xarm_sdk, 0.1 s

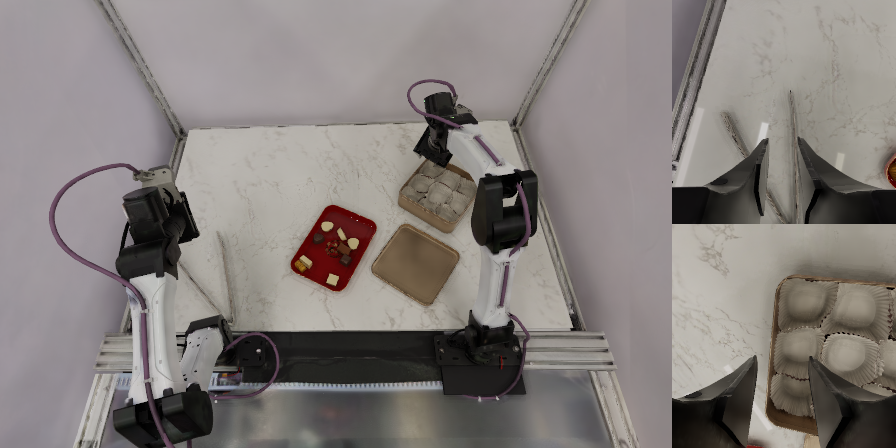R 504 -235 121, 55 -15 -82, -51 -84 -18, 42. L 237 365 234, 79 20 -58, 25 -97 0, 23. Camera -190 -5 945, 50 4 -86, 0 -100 -4
right.set_servo_cartesian([503.6, -234.8, 121.3, -167.4, -32.5, -38.3])
right.set_gripper_position(413)
left.set_servo_cartesian([237.1, 365.1, 233.7, 179.6, -54.2, 15.1])
left.set_gripper_position(224)

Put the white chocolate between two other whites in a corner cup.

right.set_servo_cartesian([459.9, -165.8, 126.1, -169.8, -34.5, -18.9])
right.set_gripper_position(417)
left.set_gripper_position(229)
